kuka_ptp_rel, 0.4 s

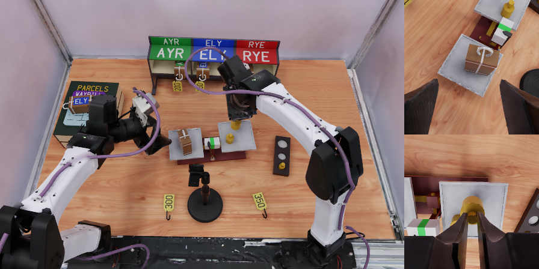R joints 34 110 100 -55 11 24, 374 -77 158, 46 6 -89, 14 -99 1, 13. L joints -11 68 44 -10 43 20, 300 144 185, 48 -78 -41, -83 -55 8, 74. Camera -164 16 965, 50 1 -86, 2 -100 0

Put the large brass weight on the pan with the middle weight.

R: PTP_REL {A1 -0.01, A2 -0.23, A3 -0.58, A4 0.59, A5 0.17, A6 0.03}
R: GRIP(0.0)
L: GRIP(73.6)
